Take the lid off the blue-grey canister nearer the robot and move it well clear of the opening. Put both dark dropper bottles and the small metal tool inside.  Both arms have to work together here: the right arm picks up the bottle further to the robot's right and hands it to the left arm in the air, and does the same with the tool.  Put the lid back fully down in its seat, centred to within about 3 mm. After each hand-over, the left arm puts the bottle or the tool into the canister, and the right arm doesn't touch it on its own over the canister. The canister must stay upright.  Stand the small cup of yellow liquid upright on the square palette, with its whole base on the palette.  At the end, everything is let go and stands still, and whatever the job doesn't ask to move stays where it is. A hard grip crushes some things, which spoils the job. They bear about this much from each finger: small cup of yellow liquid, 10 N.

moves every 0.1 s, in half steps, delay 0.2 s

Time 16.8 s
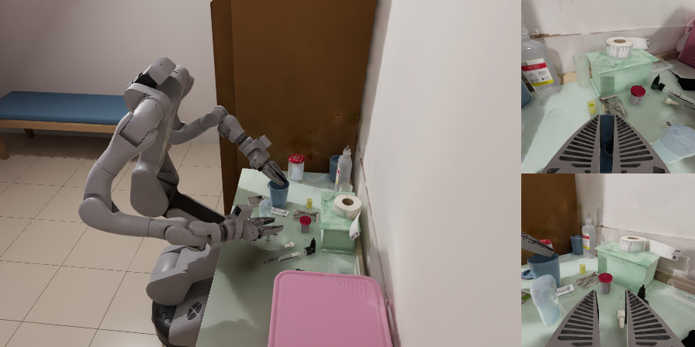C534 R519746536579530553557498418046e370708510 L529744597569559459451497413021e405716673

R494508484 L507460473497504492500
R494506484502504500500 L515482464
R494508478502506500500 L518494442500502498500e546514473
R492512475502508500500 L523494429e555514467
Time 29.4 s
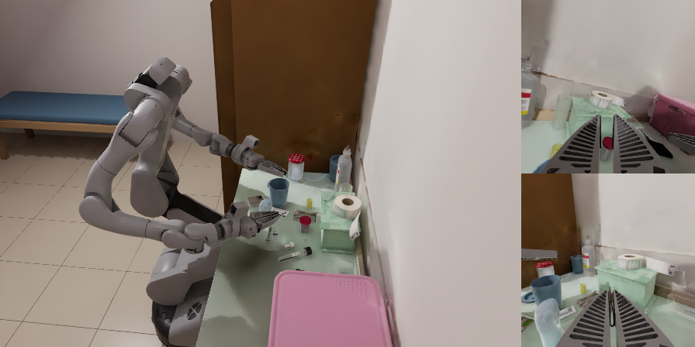C534 R520735538582515555556503417006e370709515 L528725587582508444449468420021e397701694

R516476543507488487495 L503496486478504506500
R518476540507488487495 L505498493481504512508
R520474560508484483495 L503498488474506519508
R524470566510482481495 L502502482472508523505
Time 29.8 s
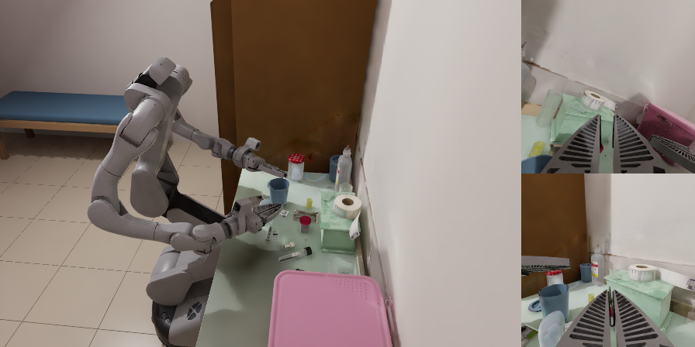C534 R522732547577506563563502422006e376713515 L528724584580503440448452429022e397703691

R524468562508482481495 L502502482472510525500
R524470558508484483495 L502500482472510523500
R522470558508486483495 L500502482472508523500
R515478535505492487495 L502502482472508523500
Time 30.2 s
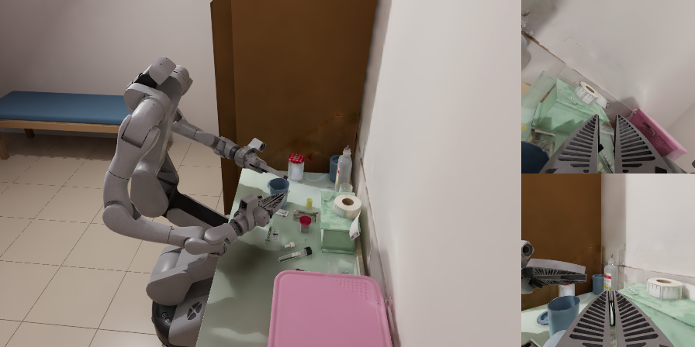C534 R525729559569494572572500431006e386717518 L528724580575502434454431445027e398704691

R509484511501496494495 L502500482470510523500
R502492504 L511500473472510523500
R500494504 L519502468476508520500
R500496504 L516498476485504511500
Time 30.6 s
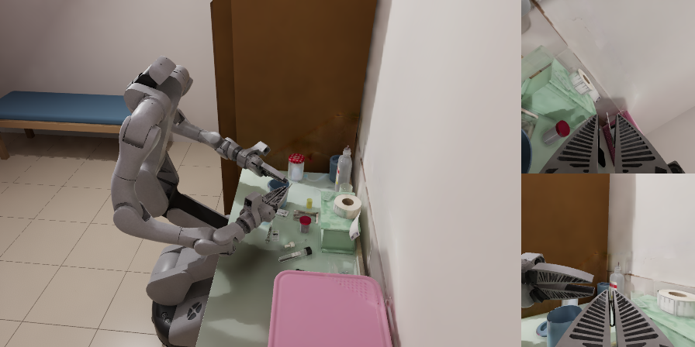C534 R527726565565488575575498434006e392719520 L529725576571500429464414464027e401706689

R500496504 L514500481494502505500
R498496502 L514502481
R498498502 L514500483
L513500485
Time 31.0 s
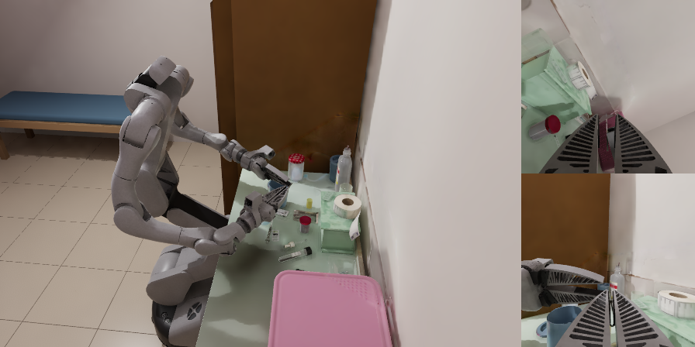C534 R527725565565488575576498435006e392719520 L532725572569498427469409473027e405709686

L509500487e504510483
L507502489e503510486
L509502491
L509502493
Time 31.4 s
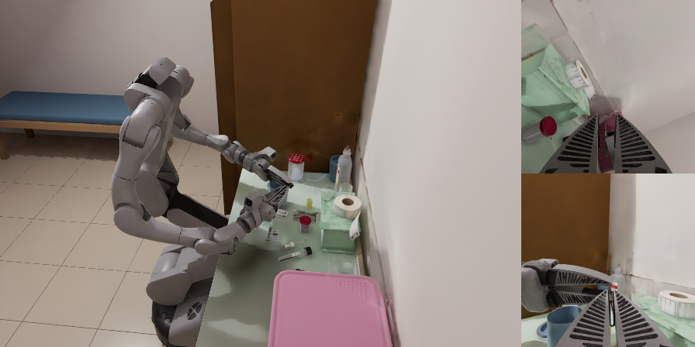C534 R527725565565488575576498435006e392719520 L534724569569498427470408474027e407711684

L507502489
L503502492
L501502494500500502473
L500502496500500502473
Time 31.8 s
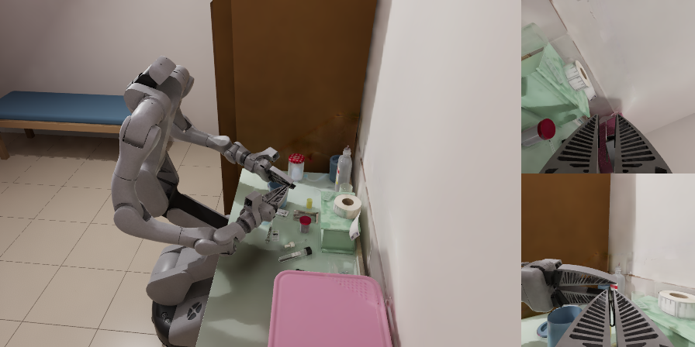C534 R527725565565488575576498435006e392719520 L536724568569498428470408473027e409712682

L498500496500502500490
L498500496
L498500496
L496500498
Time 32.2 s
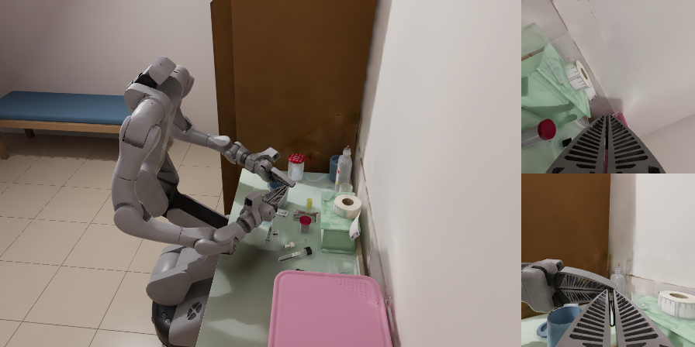C534 R527725565565488575576498435006e392719520 L536725567569499428470408473001e409712682

L496500498
L498500498
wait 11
R500500500500500500522
R500500500500500500522
R500500500500500500517
hold
hold
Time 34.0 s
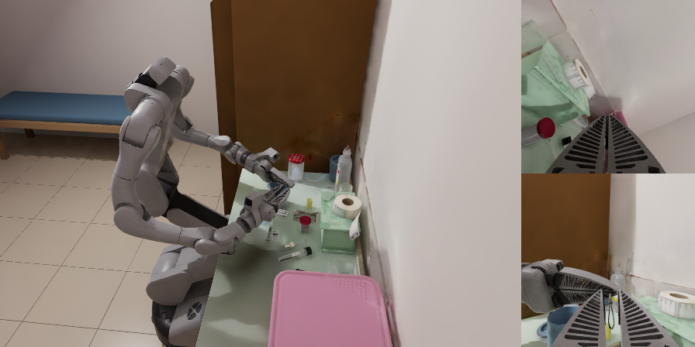C534 R527725565564488575576498435024e392719520 L536725567568499427470408474001e409712682

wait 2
R491490489 L510500517508492495500
R482482478 L519498534517486488500
R477482470 L511496531525482484500
R475484470 L502496524528480481500
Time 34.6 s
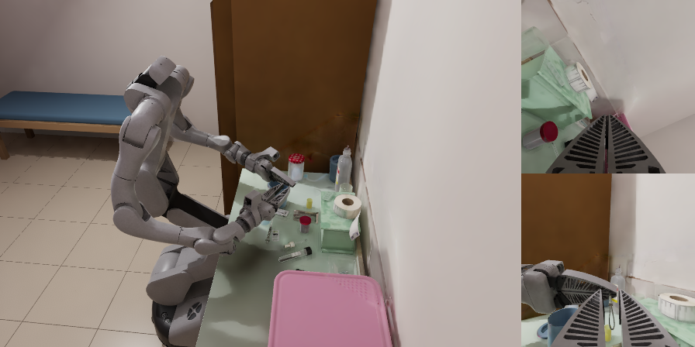C534 R526723564564487576576497435026e392719519 L537725569571500429468410469001e408712682

R482492482 L494494517526480481500
R491502495 L496492518526478481500
R498504498 L496494520526478481500
R500504496 L498492520526478479500
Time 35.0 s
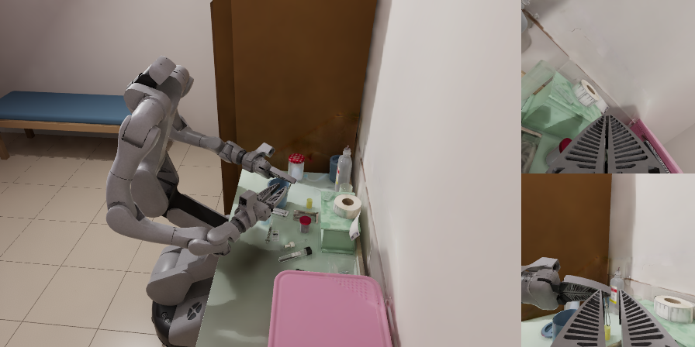C534 R523720560564487576576497435026e388717516 L538724574580503440463424447001e403712681

R500504496 L496494522529480483500
R500502496 L492498525529480487500
L489494529533484493500e473496493
L485494534536486501500
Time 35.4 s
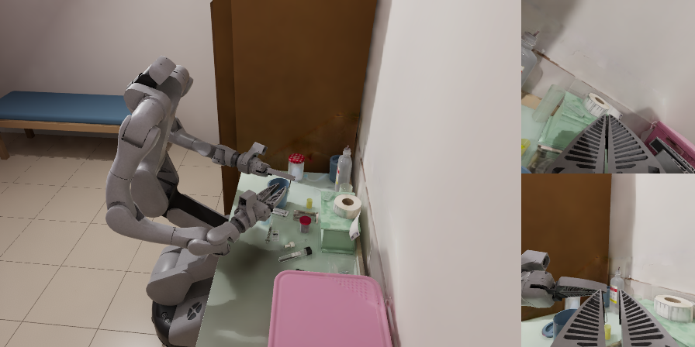C534 R522720560564488576576497435026e388717516 L537724578588503453463443427001e399713677

L481496536537490508500
L479496534538492514500
R513512513495500507500 L479496536538492516500
R525522528487498511500 L482496538536492517500
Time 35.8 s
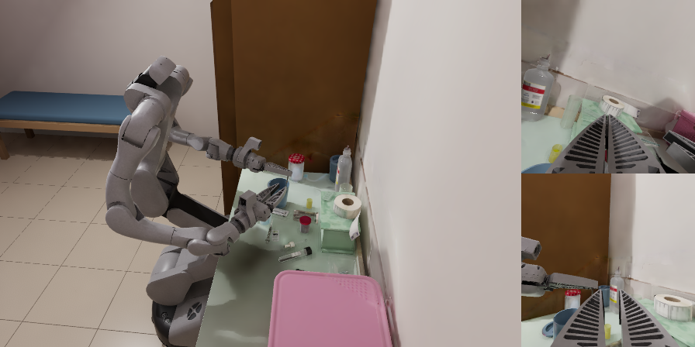C534 R522720559564488576576497435026e388717516 L534723585592515464471463412001e396712677

R530526539483498514510 L494498541532494521500
R534522537483498514510 L502498542529494525500
R534522535483496514506e529498469 L506518544528496523500
R535520533481496512500e535498470 L504540540526500520500
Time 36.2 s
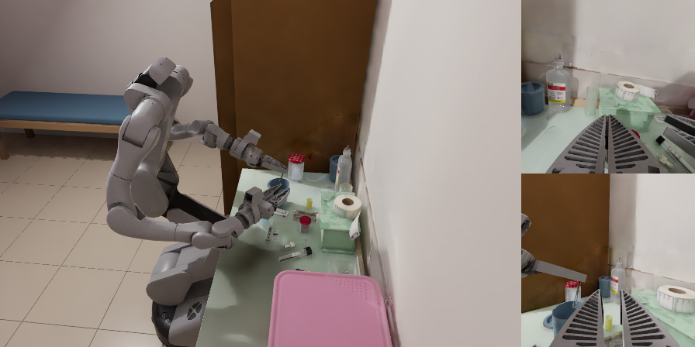C534 R527725565564499576576499436032e389717514 L531725593589538475480482404001e399714674

R526512522487498507500 L503536528517500512500
R524510522489498507500 L500542516511500511500e508508477
R529518527487498509500 L495562511509500513500e502504484
R529514525487498509500 L495562511509500511500
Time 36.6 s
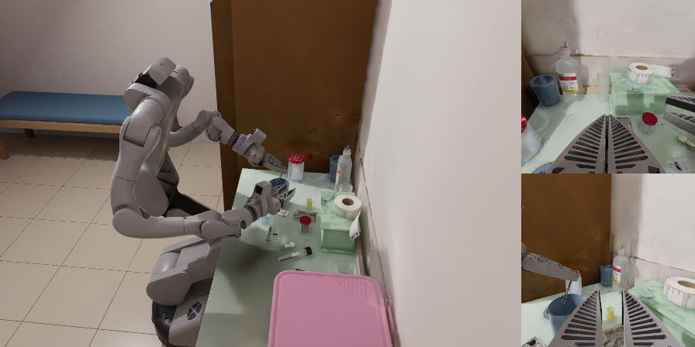C534 R532730571562513577578500437035e395717509 L531732599583552482482495402001e405718666

R533516527485498510509 L499564508507500511500
R537522533481498512509 L499570506505500514500
R528508519487500507505 L500546504503500510500
R532514517488500505500 L500536502501500506500
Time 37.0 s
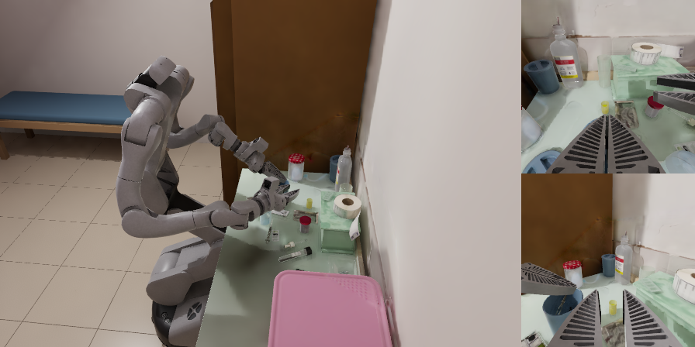C534 R536735577559525577579502439041e402717508 L530745600579560484481498402001e406719664

R535538531485500510500 L502542502501500508500
R543544532483502512500 L502530504501498506514
R545540530485502510500 L502508504500498502511
R541544528489502507500 L500470504499500494509
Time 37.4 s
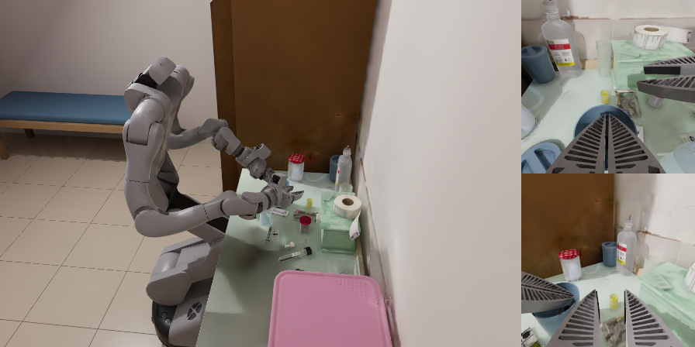C534 R541742583556537574579502439043e411717508 L530753600575564484481498402002e406719664

R539548526490504505500 L498440504499500488500
R532544521492504503500 L477438508499500486540
R526532516494504501500 L463452512499502488540
R521524510494502501500 L459464512499502492529
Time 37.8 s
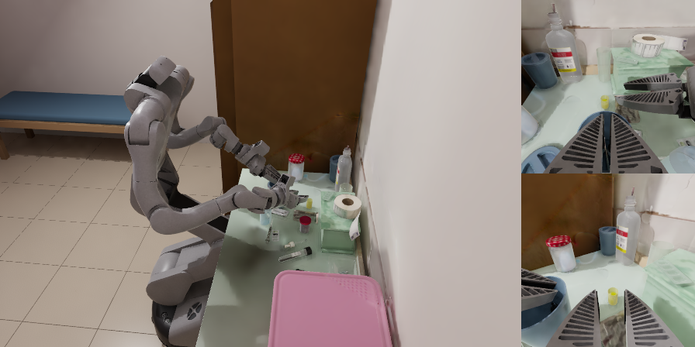C534 R547753589554547570578503438043e420718512 L529746600578560484481498402019e405718665

R515516509 L471476507500502496511
R515512505 L475482506500502496540
R513512507498502500500 L477484508500500496540
R513510507 L478488506500502498530
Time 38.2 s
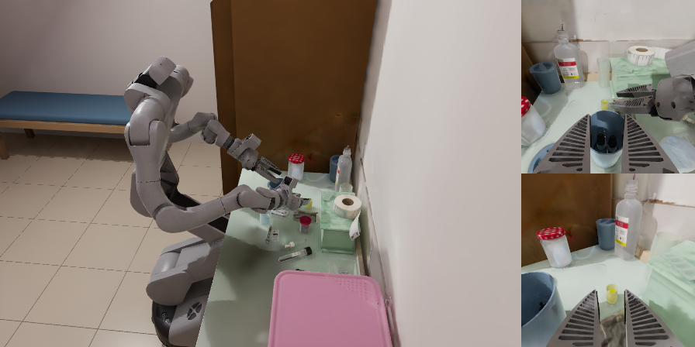C534 R550759591554549568578503437043e423718515 L523739602581556482479498402063e398715671

R511508505 L482490506500502498512
R511506505498502498500 L489490507500500498506
R511502505 L491492507
R509502505 L490492505
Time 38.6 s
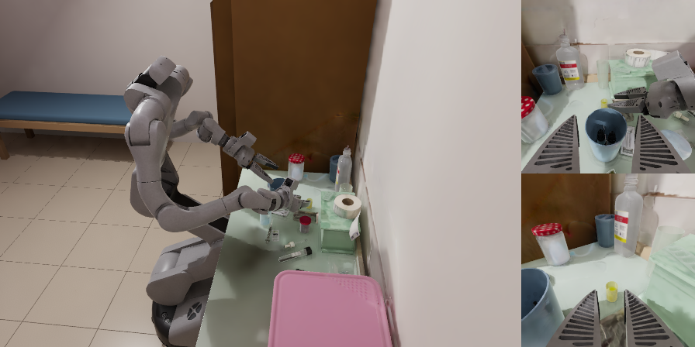C534 R550762592554550568577503436043e424718516 L519737602582555481478498402099e395712675

R508504503498500498500 L491494507502500498500
R511502505 L490494505
R510500503 L492494503
R508498501 L496494502
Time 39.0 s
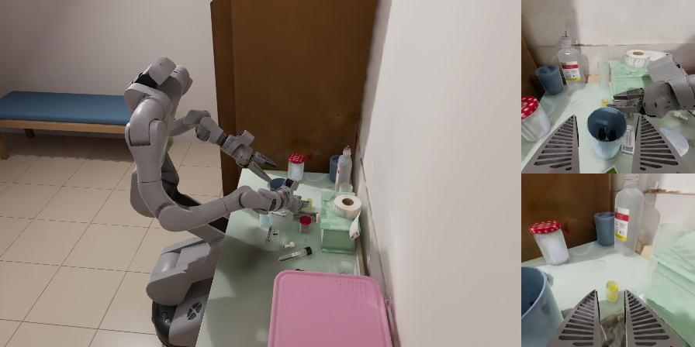C534 R551763593554551567577503436043e424719517 L517736603582554481478498402100e393711676

R508496501 L500498504
R508496501 L500500504
R506494501 L500500504
R506494501
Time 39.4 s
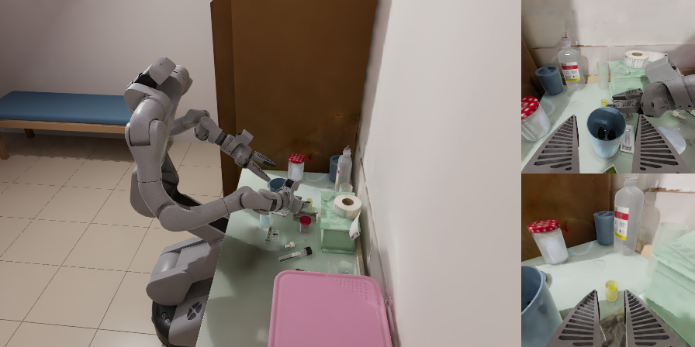C534 R551764593554551567577503436043e425719517 L516735603582554480478498403100e393711677

R504496502
R504496502
hold
hold
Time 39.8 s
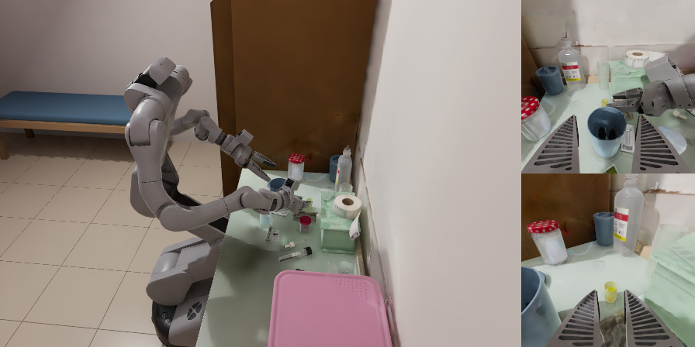C534 R552763593554551567577502436043e425719517 L516735603582554481478499402100e392710677

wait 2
L499500530500494498509
L500502560500486498509
L495506553500488500506
R505506506 L495508553498488502500
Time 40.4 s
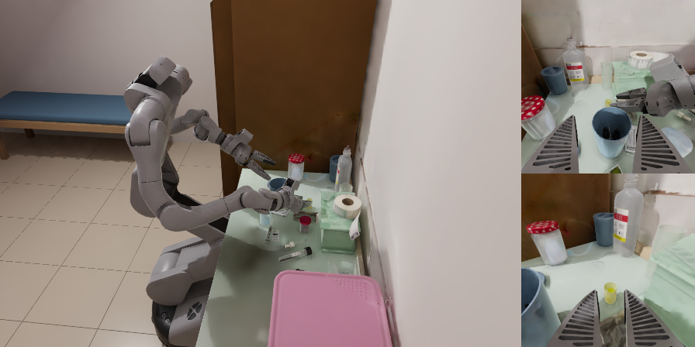C534 R552763593554551567577502436043e425718518 L517735607583553484481499402105e390709679

R509512513 L498510564498486500500
R511512515 L496514567498484500500
R509506509 L494512541500492502500
R509506509 L498528536500492504500
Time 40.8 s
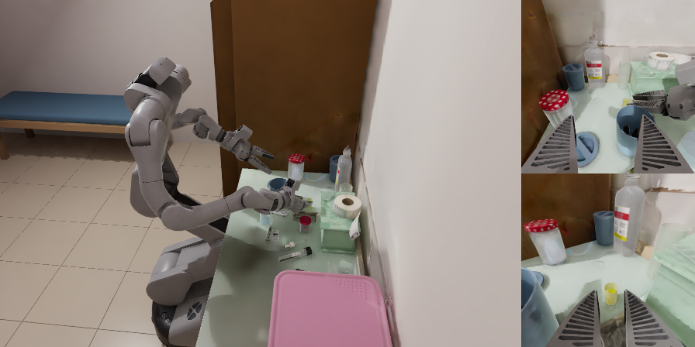C534 R553765595554551567577502436043e426719519 L517736620585552492491499400108e383704681

R511510511 L500542546498490504500
R513512515 L499552554498488504500
R509506509 L497534530498494502500
R507504505 L500544516498496502500
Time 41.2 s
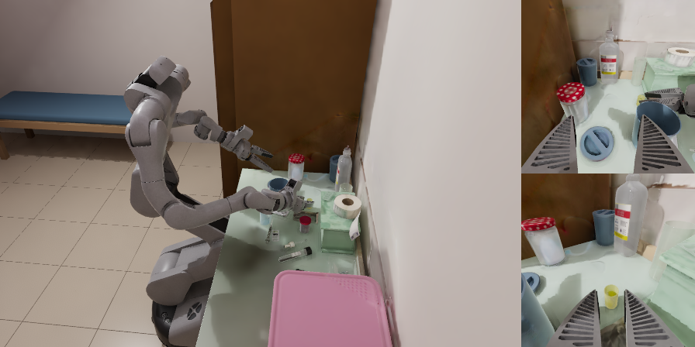C534 R555767597554551567577502436043e428719521 L517741630584554498498499400108e378700682

R507506505 L504562516500496504500
R507508507 L504574520
R505504506 L503544512
R507504505 L503544510500500502500e499506492
